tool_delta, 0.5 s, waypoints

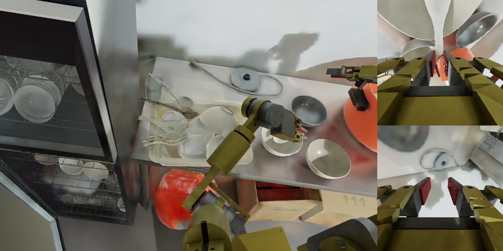R 634 677 746, -56 58 58, -81 -54 -24, 35. L 512 791 530, 78 60 17, 6 -34 94, 15. Camera 939, 9 82 56, 99 -10 0

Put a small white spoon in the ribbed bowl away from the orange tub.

R500500500500500500501 L526493512500502500519
